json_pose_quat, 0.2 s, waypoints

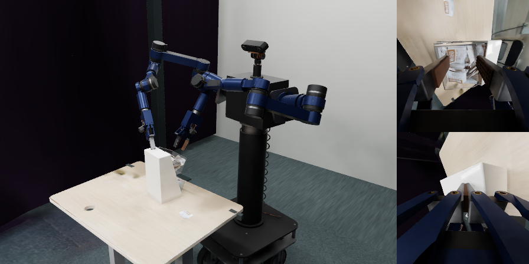R 556 -110 265, 16 62 -76, -19 -74 -65, 0. L 448 -33 261, 55 -1 -84, 84 -1 55, 47. Base. Camera 1344 1296 923, -57 -75 -34, -80 61 0
{"right": {"position": [0.556, -0.110, 0.265], "rotation": [0.341, -0.931, 0.121, -0.044], "gripper": 0.000}, "left": {"position": [0.448, -0.033, 0.261], "rotation": [0.203, 0.682, 0.674, 0.200], "gripper": 0.047}, "base": [0.000, 0.000, 0.000]}

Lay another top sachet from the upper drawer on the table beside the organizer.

{"left": {"position": [0.455, -0.040, 0.239], "rotation": [0.204, 0.673, 0.681, 0.204]}}
